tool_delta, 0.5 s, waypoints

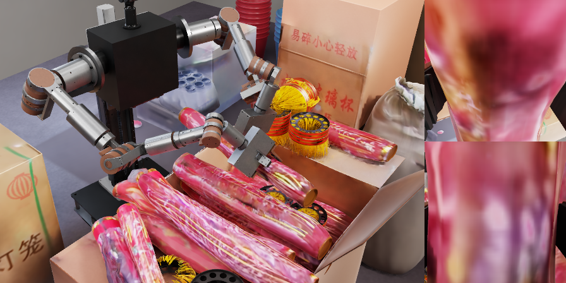R 195 1029 1347, 67 73 12, -59 62 -52, 72. L 113 1018 1458, -32 94 -7, -71 -29 -64, 65. Camera 1998, 0 56 83, 100 0 0

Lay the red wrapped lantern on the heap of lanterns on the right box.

R500501502500500500450 L500499500500500500459
